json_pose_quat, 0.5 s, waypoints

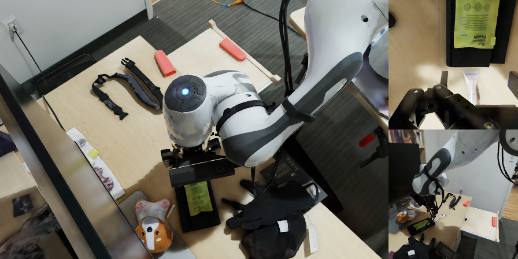R 690 5 79, -2 0 -100, 97 -25 -2, 75. Camera 808 257 832, -20 -40 -89, -89 46 0
{"arm": {"position": [0.690, 0.005, 0.079], "rotation": [0.004, -0.790, -0.613, 0.008], "gripper": 0.075}}

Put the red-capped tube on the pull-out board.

{"arm": {"position": [0.677, -0.067, 0.077], "rotation": [0.003, -0.778, -0.629, 0.001]}}
